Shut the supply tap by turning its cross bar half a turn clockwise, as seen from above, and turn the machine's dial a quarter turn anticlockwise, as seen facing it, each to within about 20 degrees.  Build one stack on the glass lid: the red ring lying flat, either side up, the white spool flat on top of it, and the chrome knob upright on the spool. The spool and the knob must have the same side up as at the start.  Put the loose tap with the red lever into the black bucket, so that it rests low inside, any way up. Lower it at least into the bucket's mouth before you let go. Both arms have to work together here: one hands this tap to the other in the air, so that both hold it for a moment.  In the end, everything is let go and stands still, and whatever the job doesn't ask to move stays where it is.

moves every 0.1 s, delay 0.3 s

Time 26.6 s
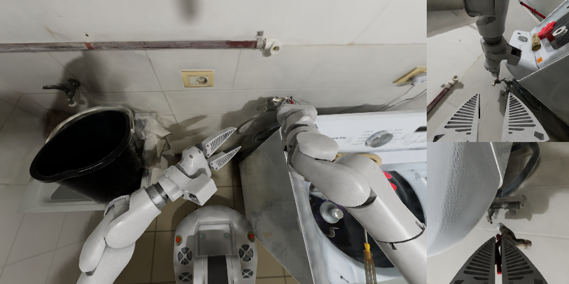C569 R578613339530553579405517524010e585565194 L522600296576518563529577443056e421590165

R476485475503493506491
R485492484502495503491
R482494484503493503491
R473492478504490504491
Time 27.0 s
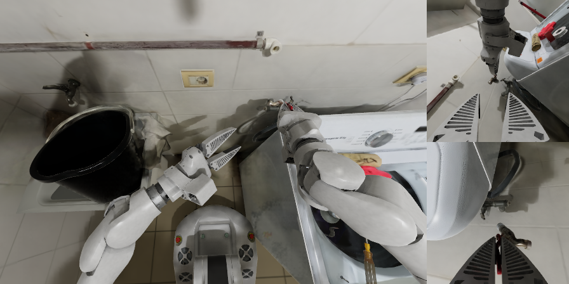C569 R570606329521553582402510518010e598567188 L522600295576518563529577443056e421590164

R470491474504489505491
R471493474504488505491
R470494473504487505491
R472494474504488505491
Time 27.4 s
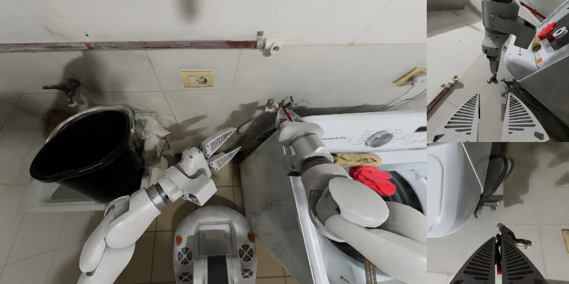C569 R563603321510550586400504509010e607568182 L522600295576518563529577443056e421590164

R472493474505488505491 L506501505
R471493474505488504491 L512503509
R474494476504489504491 L513503510
R478494481503491503491 L515503513
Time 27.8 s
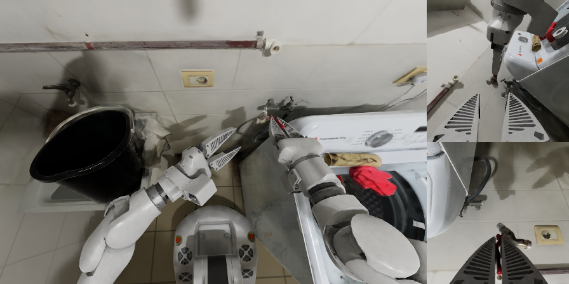C569 R552600310492545589400497493010e617569173 L523600296576518563530576443056e421590165

R483495485502493502491e506504487 L517504515
R484495488502494502491e504505490 L516502514
R487503489501496502491 L509500509
R491500494 L507501508
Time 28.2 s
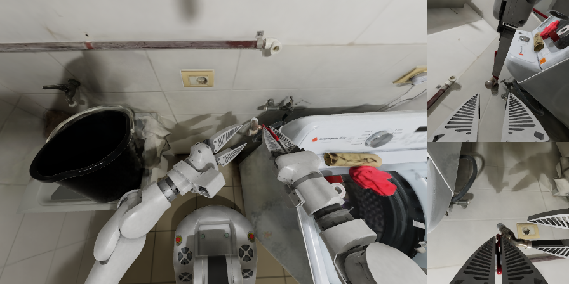C569 R545598302479540589402493480010e623569165 L528602300576518563530576442056e425589169

R492498497 L508503508
R492497498 L508502507
R492496498 L506501506
R492496498 L503502503
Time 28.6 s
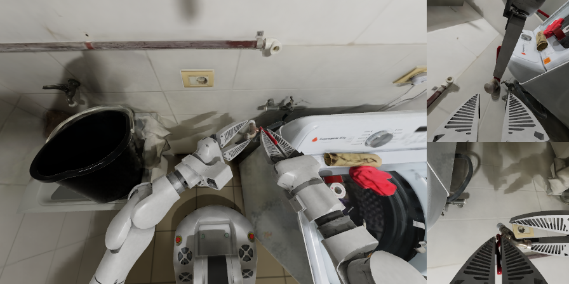C569 R543598300476539589403492478010e624570163 L533602304576517563530576442056e429587173

R492496498 L503502503
R495497499 L504503503
R497498500 L504502504
R498499500 L504502504
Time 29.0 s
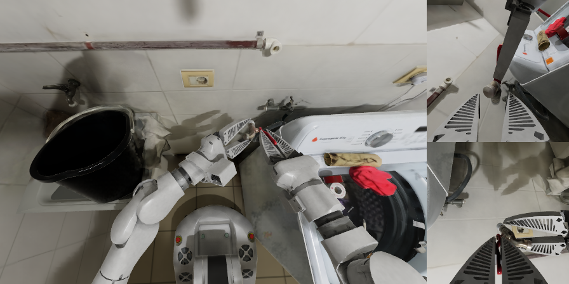C569 R542598299476538589403492477010e624570163 L535603305576517563530576443056e431586175

L504502504
L502502503500500501460
L500501501500500501460
L500502501500500501464
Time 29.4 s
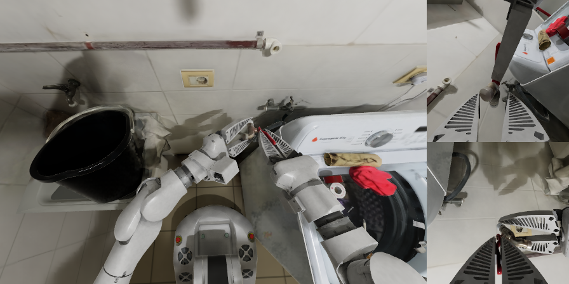C569 R542598299475538589403492476010e624570163 L536603307576517563530576443056e433585176

L500502500500500501471
L500502500500500501471
L500502500500500501471
L500502500
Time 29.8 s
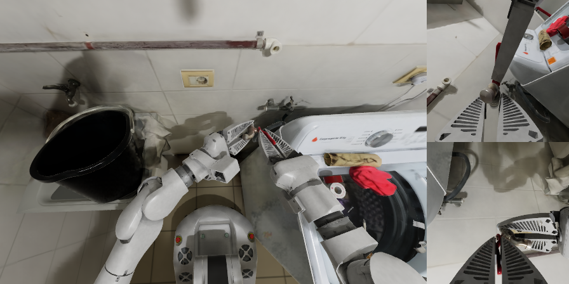C569 R542598299475538589403492476009e624570163 L537603307576517563530576443029e433585177

L500502500
L500502500
L500502500
hold
L500502500
hold
hold
L500502500
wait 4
R499500500500499500540
R499500500500499500540
R502500500500500499529
R500500499500500500508
R498500499
R497500499
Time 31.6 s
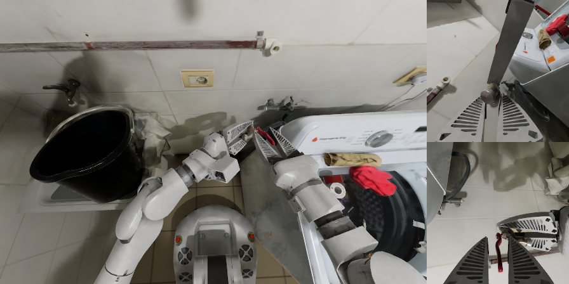C569 R542598299475538589403492476043e624570163 L536604307575518563530576442028e433585177

R497500498
R497500498
R503495488
R508491478
R516493472
R522494471498501499500
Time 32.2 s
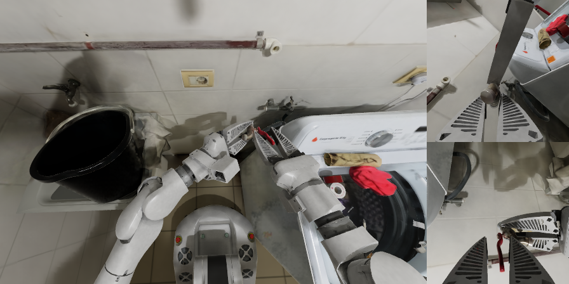C569 R542597299475537589403492476047e625569162 L536604307575518563530576442028e433585177

R524494470
R517498482
R517502485498501498519 L488496500498498500490
R519502481497501499519 L476493499496496500490
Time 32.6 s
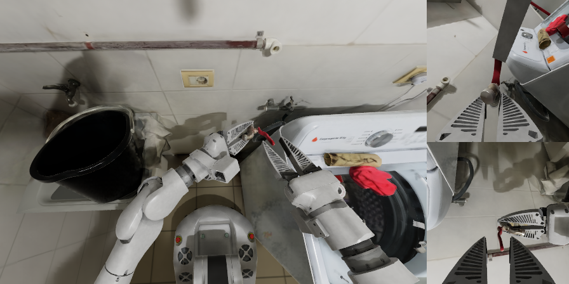C569 R547592288474538589404491475049e631563154 L537604307576518563530576442028e433585177

R521501482497501499509e509485477 L465494499494494500490
R519502485497501499500 L463495498493493500490
R516519479495501498500 L462495498493493499490
R512533480493501499500 L477499498495496499490
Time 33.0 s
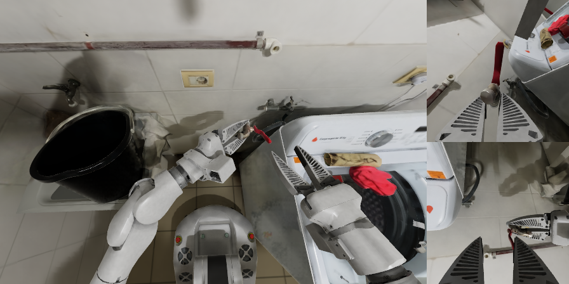C569 R553588282475538589403492476066e636557146 L531601307573520565531575441028e430586174

R513537480491501499500 L477500498496496501490
R516530482492501499500 L469496498494494501490
R517528483493501498500e499511483 L462494499494493501490
R511534484492500499500e497519489 L475498499496496501490
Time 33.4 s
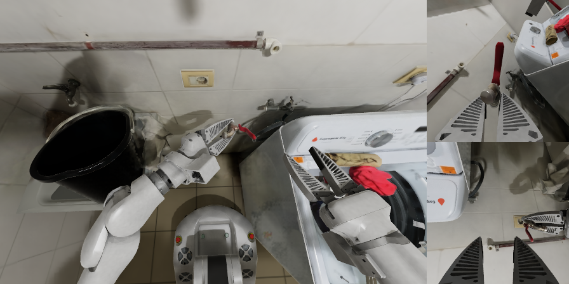C569 R558584278476538589403492477066e637557140 L519598306568525569536570438028e424588169

R511524487494500499500 L475501500496496503490
R515511489496501499500 L467500501495495504490
R516514487495501499500e492528491 L460497503495494506490
R511514490496501499500e491529496 L472498503497495504490
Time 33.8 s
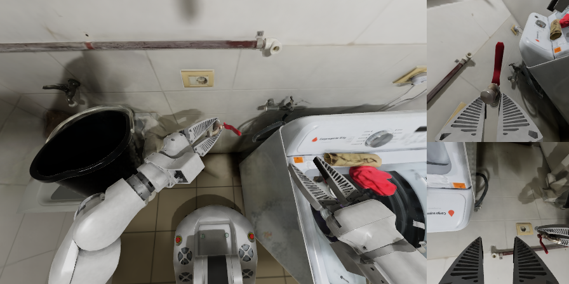C569 R563589274477544587403492478066e636562135 L507596305563531571539567437028e420587167

R512506493497501500500 L472498505498496505490
R514501492498501499500 L466502505497495508490
R515510489496501499500 L460500507497494510490
R509512490496501500500e494515498 L473499504498497507490
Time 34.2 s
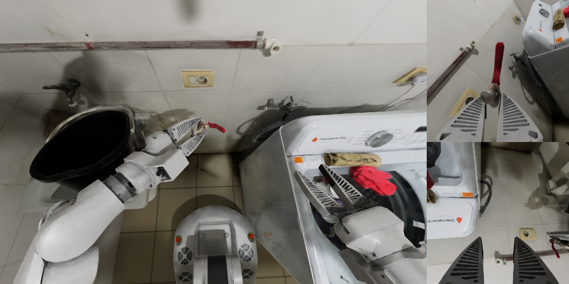C569 R568592270478548585402492479066e634570132 L495596305556539573539565435028e416585166

R510510491496501500500e493515499 L472499505498496507490
R512505491497500499500 L465502506497495509490
R516504491497501499500 L460500507497495510490
R510509491496501500500 L471499505498496507490
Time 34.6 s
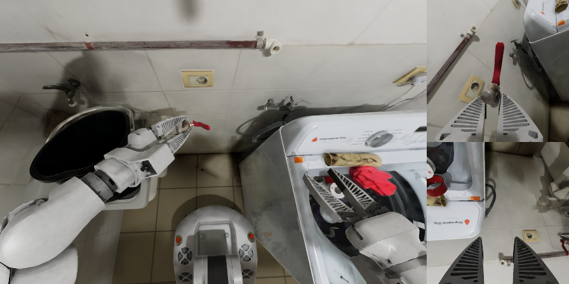C569 R573594267480551584402493481066e633574130 L483597307547548574535567434028e412580168

R510509491496500499500 L470500506498496507490
R515508490496501499500 L465503506497495509490
R515510488496501499500 L458501507497494510490
R510509491497500499500 L471499505498496506490
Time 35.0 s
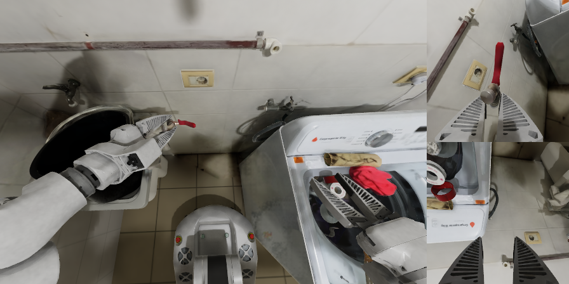C569 R578594264481553583402493482066e632576129 L472598308537556574530568433028e409574169

R510509491496500500500 L470499506498496506490
R514507490496501499500 L464503505497495509490e491477505
R515509489496501499500 L458501507497494510490e490473505
R511508492497501499500 L467495506499496506490
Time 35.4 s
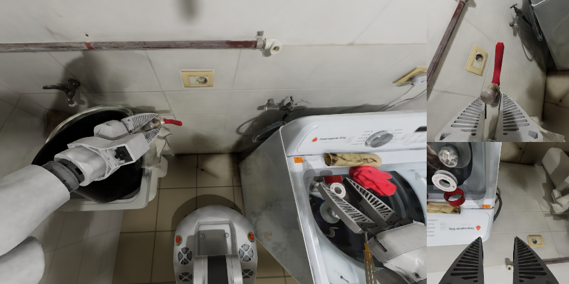C569 R583595261482556581402493483066e632576127 L460599309526563573526569432028e407568171

R510508491496500500500 L468497505499496505490
R513508490496500499500 L464503504497496507490
R514509489496501499500 L459503505496496508490
R509507491497501500500 L471499505498497505490e495481503
